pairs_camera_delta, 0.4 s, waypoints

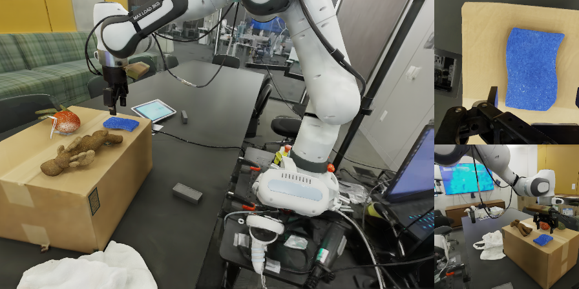R -376 -130 804, -14 85 51, -1 52 -86, 84. Camera 685, 14 -84 -52

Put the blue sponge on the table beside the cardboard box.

position x=+1 y=+47 z=+24 rotation rx=+0.3 ry=-2.1 rz=-1.2 grip=+1
